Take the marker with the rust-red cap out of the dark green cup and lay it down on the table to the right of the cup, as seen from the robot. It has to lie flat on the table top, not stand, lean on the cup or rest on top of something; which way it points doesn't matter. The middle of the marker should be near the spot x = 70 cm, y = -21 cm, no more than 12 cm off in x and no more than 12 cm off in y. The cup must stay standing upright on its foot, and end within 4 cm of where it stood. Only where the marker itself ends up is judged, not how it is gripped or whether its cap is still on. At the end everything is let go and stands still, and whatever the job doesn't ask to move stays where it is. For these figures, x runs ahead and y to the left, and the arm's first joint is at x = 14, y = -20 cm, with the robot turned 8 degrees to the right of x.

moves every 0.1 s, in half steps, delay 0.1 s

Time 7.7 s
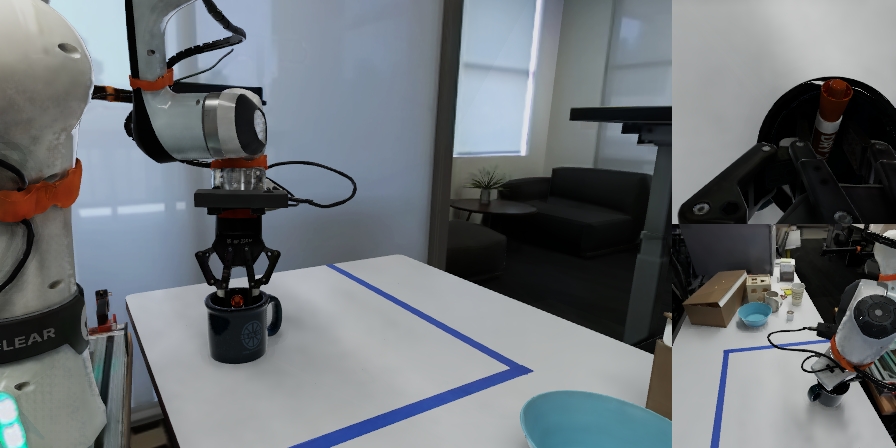C512 R467573424504595469401499485032e448415377

R499510496506504500493
R499508496504504499495
R499508496504504499500
R499508496
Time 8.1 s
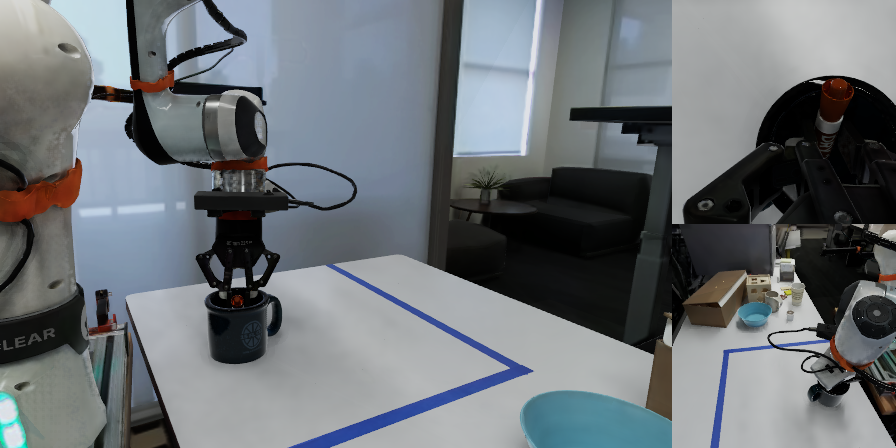C512 R467574424504595469401499485025e449415378

R498506495
R499502497
hold
hold
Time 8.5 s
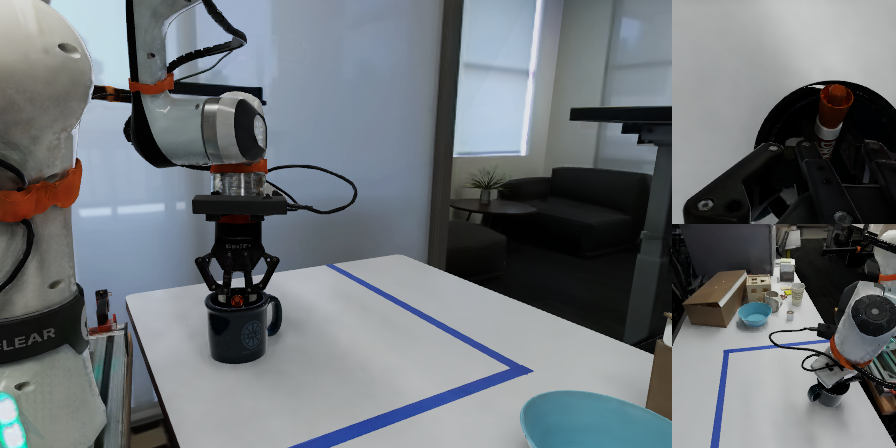C512 R467575424503596471401499486025e449415378

hold
R501498503501500498474
R499498502501500498474
R499498502500500500478
